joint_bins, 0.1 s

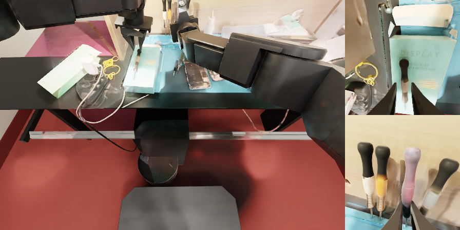R joints -64 0 83 -38 -67 -29 -5, 854 -10 74, 98 16 -15, 18 -97 15, 11. L joints 87 -17 -104 64 99 42 -77, 687 144 80, 0 11 -99, -8 -99 -11, 21. Torso joints 120. Base. Camera 219 26 419, 50 0 -86, -1 -100 -1

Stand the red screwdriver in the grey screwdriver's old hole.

128 127 128 129 128 128 128 0 128 128 128 128 128 128 128 53 128 128 128 128
